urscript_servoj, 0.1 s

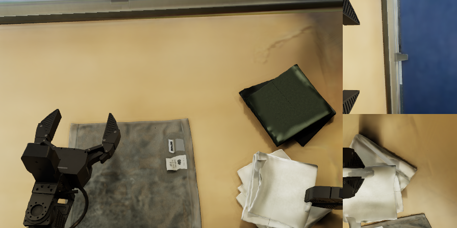R joints 17 -113 27 -128 33 -18 5, 273 -245 57, 19 51 -84, 29 78 55, 14. L joints 23 11 8 -134 12 31 -7, 479 230 132, 95 -15 -26, -15 -99 2, 108. Camera 153 67 790, 42 -3 -91, -6 -100 0
servoj([0.2939, -1.9737, 0.4739, -2.2294, 0.5684, -0.3142, 0.0893]) # right
rq_move(221) # right
servoj([0.4026, 0.1855, 0.1356, -2.3404, 0.2036, 0.5330, -0.1299]) # left
rq_move(0) # left

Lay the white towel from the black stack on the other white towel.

servoj([0.3024, -1.9773, 0.4730, -2.2328, 0.5693, -0.3055, 0.1109]) # right
rq_move(255) # right
